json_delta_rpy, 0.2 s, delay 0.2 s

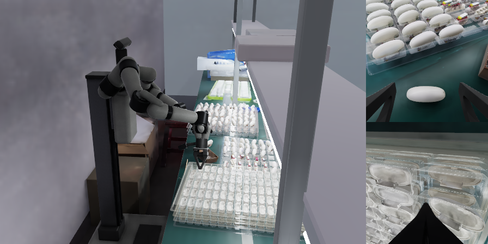R 422 -301 103, -2 -36 -93, 7 93 -36, 0. L 439 179 84, 76 -40 -51, -46 -89 1, 73. Camera 496 -1753 859, -10 93 -34, 99 11 0

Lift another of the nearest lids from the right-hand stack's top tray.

{"right": {"position": {"x": -1.1, "y": 0.1, "z": -3.6}}, "left": {"grip": 0.82}}
